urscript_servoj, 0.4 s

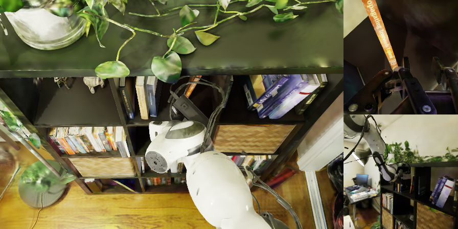R joints 0 3 5 -135 -108 151 -23, 615 12 469, 73 -39 -56, -64 -67 -37, 37. Camera 76 118 1518, 45 -2 -89, -5 -100 0
servoj([0.0070, 0.0502, 0.0950, -2.3597, -1.8914, 2.6302, -0.3977])
rq_move(146)

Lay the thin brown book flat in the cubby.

servoj([-0.0008, 0.0804, 0.0961, -2.3115, -2.3921, 2.6474, -0.2948])
rq_move(144)
